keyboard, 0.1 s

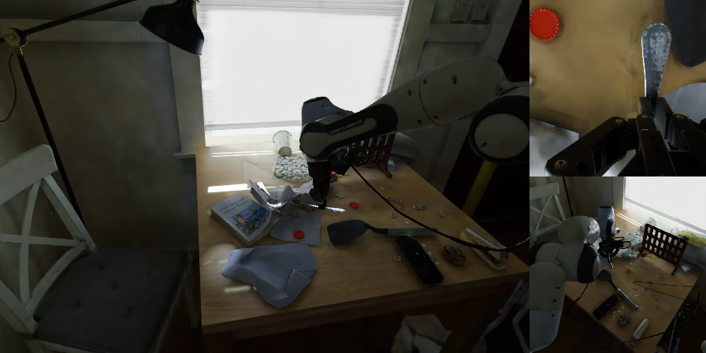R 208 603 810, 18 98 -10, -49 0 -87, 12. Camera 646, 2 53 85, 100 -3 0

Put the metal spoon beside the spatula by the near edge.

> d11 r2 s6 x12
